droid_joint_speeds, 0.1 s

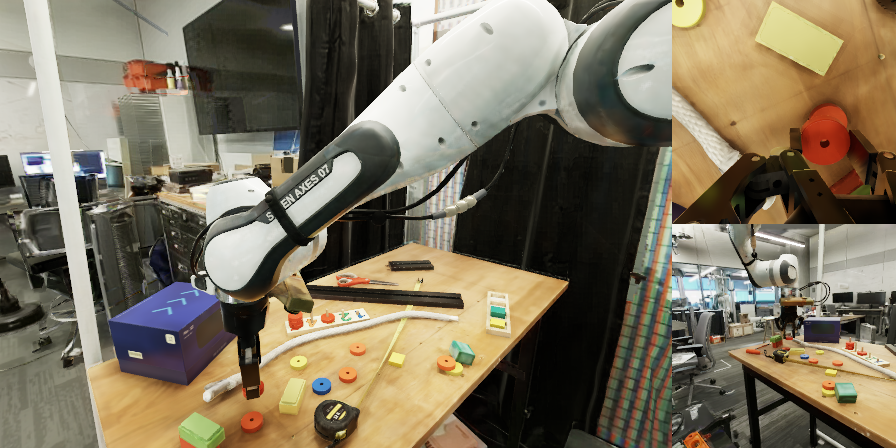R joints 25 21 -2 -107 2 128 -40, 579 255 69, -1 1 -100, -89 46 1, 35. Camera 125 469 470, 71 -66 -25, -68 -73 -3

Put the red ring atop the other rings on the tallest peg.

[-0.16, 0.05, -0.02, 0.19, 0.01, -0.14, -0.18, 0.75]
